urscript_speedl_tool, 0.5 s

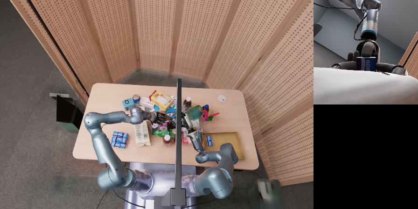R 110 993 478, -92 -36 -14, 8 -52 85, 31, tips -26 95 111, -45 125 133, -46 75 91, -54 66 72, -70 68 55. L 98 993 480, 100 8 -4, -5 85 53, 33, tips -4 93 118, 12 124 139, 18 75 88, 38 80 89, 57 85 83. Camera 1308, 0 86 51, 100 -1 0

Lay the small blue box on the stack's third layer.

speedl(in_tool([0.000, 0.003, 0.000, 0.01, 0.01, -0.01]), a=5) # right
rq_move(128) # right
set_thumb([-0.003, -0.005, 0.007]) # right
set_index([-0.001, 0.010, 0.001]) # right
set_middle([0.000, 0.000, 0.000]) # right
set_ring([0.000, 0.000, 0.000]) # right
set_little([0.000, 0.000, 0.000]) # right
speedl(in_tool([0.000, 0.000, 0.000, 0.00, 0.00, 0.00]), a=5) # left
rq_move(224) # left
set_thumb([0.000, 0.000, 0.000]) # left
set_index([0.000, 0.000, 0.000]) # left
set_middle([0.000, 0.000, 0.000]) # left
set_ring([0.000, 0.000, 0.000]) # left
set_little([0.000, 0.000, 0.000]) # left
